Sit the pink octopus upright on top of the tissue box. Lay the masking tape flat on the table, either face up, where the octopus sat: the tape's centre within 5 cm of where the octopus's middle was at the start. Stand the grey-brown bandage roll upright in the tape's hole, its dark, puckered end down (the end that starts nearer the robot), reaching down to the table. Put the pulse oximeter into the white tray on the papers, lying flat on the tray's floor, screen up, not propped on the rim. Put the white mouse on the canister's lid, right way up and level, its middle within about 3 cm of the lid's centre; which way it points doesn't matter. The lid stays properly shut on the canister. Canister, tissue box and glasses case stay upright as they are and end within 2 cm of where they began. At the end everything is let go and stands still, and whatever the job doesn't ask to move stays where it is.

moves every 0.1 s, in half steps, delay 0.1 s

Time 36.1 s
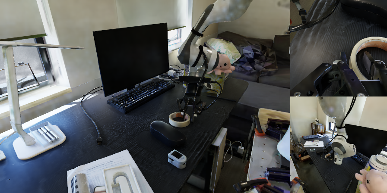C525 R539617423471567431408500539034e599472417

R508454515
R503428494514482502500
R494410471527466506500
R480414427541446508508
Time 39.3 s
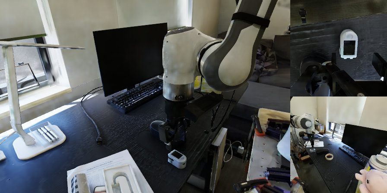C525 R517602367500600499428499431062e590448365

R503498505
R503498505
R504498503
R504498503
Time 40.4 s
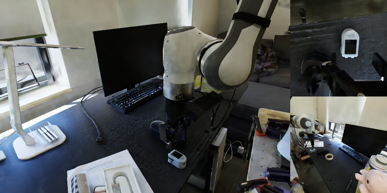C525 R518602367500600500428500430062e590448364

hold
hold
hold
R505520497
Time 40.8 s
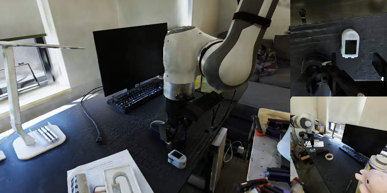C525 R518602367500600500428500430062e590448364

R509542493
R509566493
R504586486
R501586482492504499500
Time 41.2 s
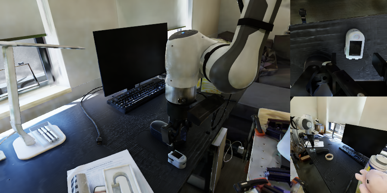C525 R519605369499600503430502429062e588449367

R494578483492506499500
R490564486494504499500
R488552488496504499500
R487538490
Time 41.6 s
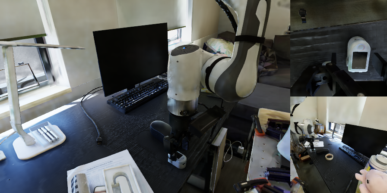C525 R521614368500600501429501429062e580453375

R489528492
R491522495
R493518495
R495518495
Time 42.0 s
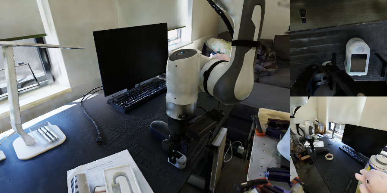C525 R520616367500600501429501430062e577455376

R495516495
R497516495
R497512495
R496508497
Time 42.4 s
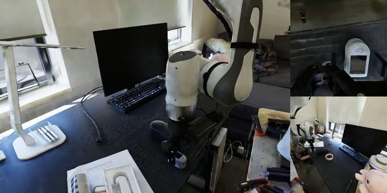C525 R520618367500600501428500430062e576456377

hold
hold
R500496500
R502496500
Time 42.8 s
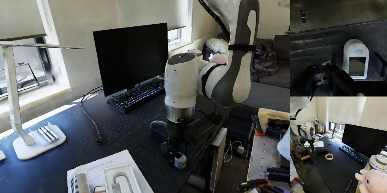C525 R519619366500600500428500430062e574457378

R502496500
R502496502
R502496502
R502496502
R502496502
R502496502
R502496502
R502496502
R504496501
R504498501
R506498499
R504500499
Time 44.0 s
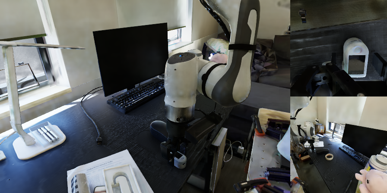C525 R519618367500600500428500430062e575457378

hold
hold
hold
R500500500500500500460
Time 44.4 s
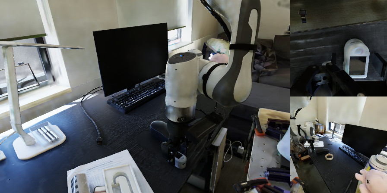C525 R519618366500600500428500430062e575457378

R500500500500500500460
R500500500500500500460
R500500500500500500460
R500500500500500500460
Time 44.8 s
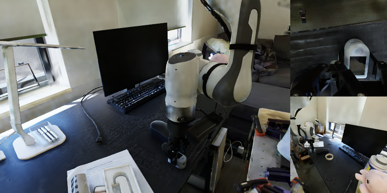C525 R519618366500600500428500430038e575457378

R500500500500500500464
R500500500500500500464
R500500500500500500464
hold
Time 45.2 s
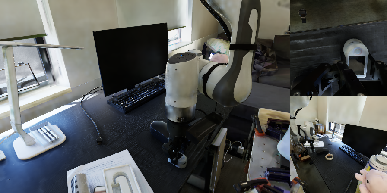C525 R519618366500600500428500430035e575456377

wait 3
R496474497500502500490
R493450495498506500490
R462428470500516502490
R434416454502524502490
R405424430502530500490
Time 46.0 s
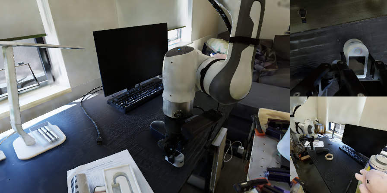C525 R515613363499600498424498435035e578454375

R381436411502534500490
R363454398498538500490
R354470389496542499490
R359502393494542499490
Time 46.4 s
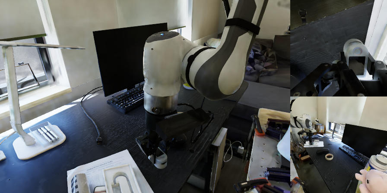C525 R500602351495600501415496448035e579453368

R366532402492540497490
R404564436493530495490
R438584467495520493490
R465582493497512494490
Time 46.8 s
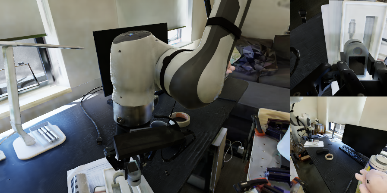C525 R483601336493600499407493464035e570458366

R477570503499508496490
R479554503
R482542499
R484532498
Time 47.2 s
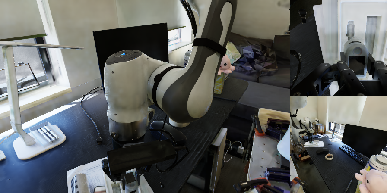C525 R482610336495600499406495467035e562463367

R484524496
R484518498
R484516498
R486516500
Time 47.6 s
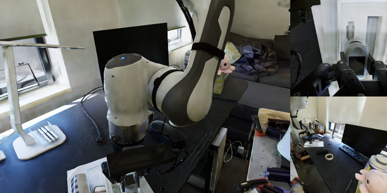C525 R482611336495600499406495467035e561464367

R488518500
R490516499
R492514499
R494508497
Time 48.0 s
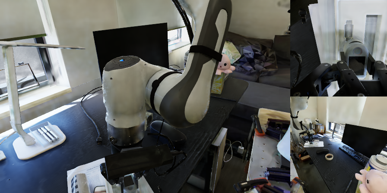C525 R480612336495600499405495468035e560465368

R496502499
hold
hold
hold
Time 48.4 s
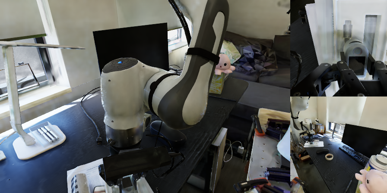C525 R480613336495600499405495468035e559466368

R502500500500500498515
R502500500500500498515
R502500500500500498515
R502500500500500498509
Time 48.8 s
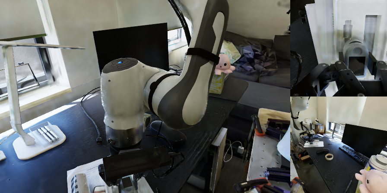C525 R480613336495600499405495468045e559466368

hold
R502496500
R502496500
R504496501
R504496501
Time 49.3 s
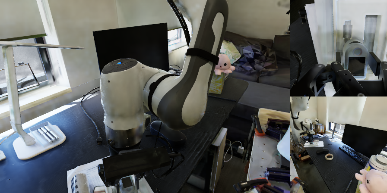C525 R480613336495600499405495468049e559467368

R502496500
R502496498
R502496498
R502472498
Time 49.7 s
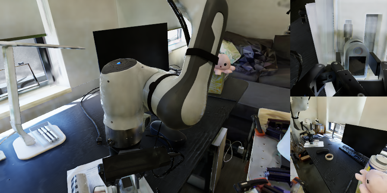C525 R480613336496600499405496468049e559466368

R502446498
R477418505487496494505
R452400513475492488505
R403406527460488482511
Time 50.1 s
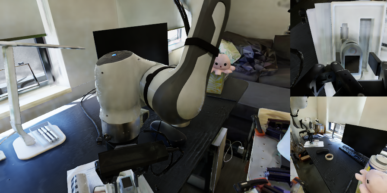C525 R479607334498600496405497468053e561465369

R364424535448488479507
R344454531445488478510
R335484521441488478505
R355522510444490480507
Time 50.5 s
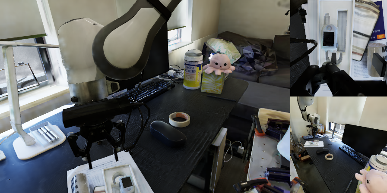C525 R463592340510597477407501463064e559470377

R374546505448492481500
R411560500463496487500
R440562496477500493500
R463546493488500498500
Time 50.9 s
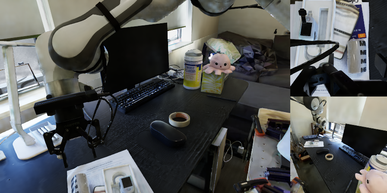C525 R449595342520588458409501460070e547489384

R477524495494500501500
R482506499
R485500506
R489502509
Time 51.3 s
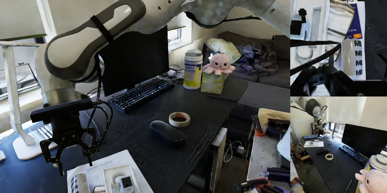C525 R446599340521587455409500459070e543495384

R491506509
R495508507
R497508506
R497508504
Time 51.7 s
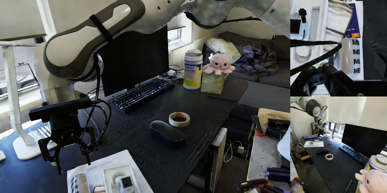C525 R445599340520587454409500459070e543496384

R499504504
R499502504
hold
hold
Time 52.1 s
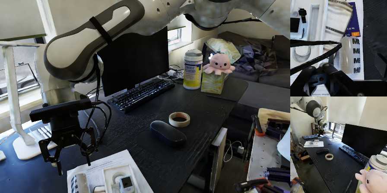C525 R445600341520586454409500460070e543497385

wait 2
R500522500
R498546500
R496572499
R492588497
R489582494
R487568494
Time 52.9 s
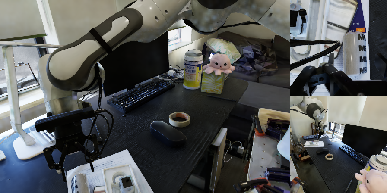C525 R446608341522586455409501459070e541501384

R486550496
R484538498
R486524500
R486516500
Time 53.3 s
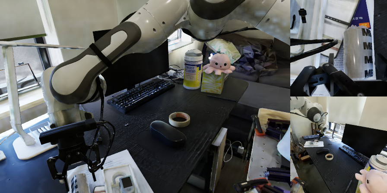C525 R446616341522586454409501459070e540505384

R488510500
R488506500
R490506501
R490508501
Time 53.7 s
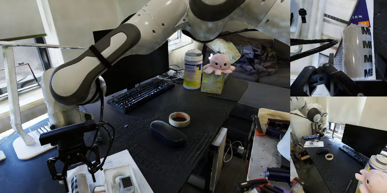C525 R446616341521586454409501459070e539506383

R492508499
R496508499
R498504502
hold
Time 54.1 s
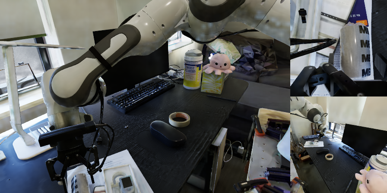C525 R445617340520586454409500459070e539507383

hold
hold
hold
hold
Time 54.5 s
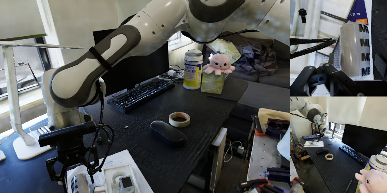C525 R444617341520587454409499459070e539507383

hold
R502500500500502498460
R502500500500502498460
R502500500500502498460
R502500498500502498460
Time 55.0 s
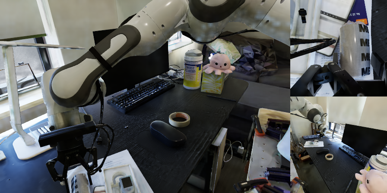C525 R444617341520587454409499459053e539507383

R502500498500502498460
R502500498500502498460
R502500498500500498460
R502500498500500498460
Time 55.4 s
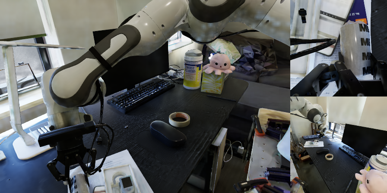C525 R444617341520587454408500460041e539507383

hold
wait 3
R504476503502502498490
R505452507506504499490
R533428537521516495490
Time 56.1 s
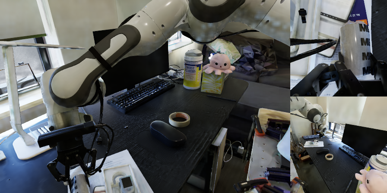C525 R445617341520587455408501461041e539506383

R563406567534524491490
R601402599546532486490
R628406621555536485490
R649418634559538486490
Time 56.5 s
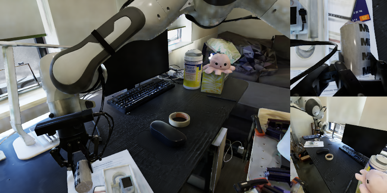C525 R449607348521591464404511473041e543494382

R658430637560540486490
R663440636559540486490
R661444632558540488490
R658446627558540488490
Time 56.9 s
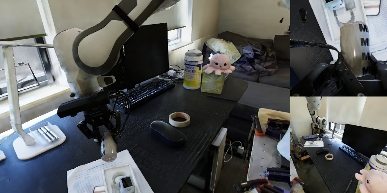C525 R467597368525596487403525497041e555474379

R654446623558540488490
R653444618556538488490
R653442616556538488490
R653442616555538485490
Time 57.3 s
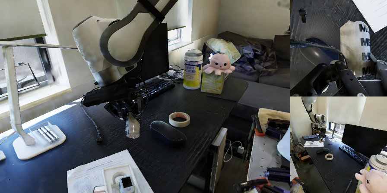C525 R485590388532594509408529526041e565463374

R651444616555538485490
R652448614553538485490
R650454614553538485490
R648470612553538485490
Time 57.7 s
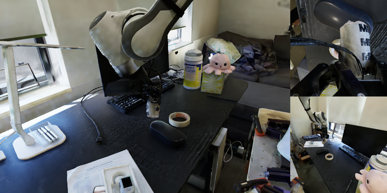C525 R505582407544585528419525552041e572457371

R646486611553536485490
R635528602551536485490
R627566590551536485490
R593598559544532486490
